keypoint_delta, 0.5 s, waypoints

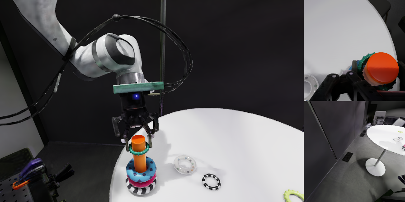R -42 373 387, 14 76 -64, -97 -2 -23, 64. Camera 536, -1 49 87, 100 1 0

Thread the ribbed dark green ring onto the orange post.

R501548499463501493540504512
